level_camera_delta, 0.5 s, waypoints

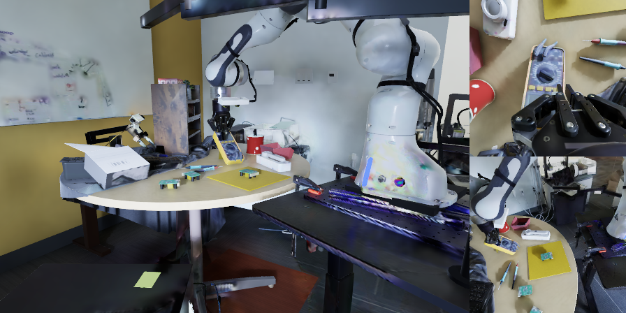R -58 192 1281, 0 100 1, -81 1 -59, 13. Camera 304, 0 21 98, 100 1 0

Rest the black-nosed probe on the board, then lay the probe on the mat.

R442497426499421500523
